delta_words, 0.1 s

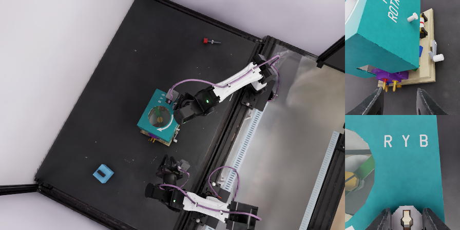R 22 1185 312, -49 82 29, 46 -4 89, 25. L -10 1237 85, -3 43 90, 73 62 -28, 27. Camera 1369, 0 98 22, 100 0 0

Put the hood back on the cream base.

R up 5 near 2 tipnear 1 tipleft 2 close 25 L right 0 tipaway 0 close 1
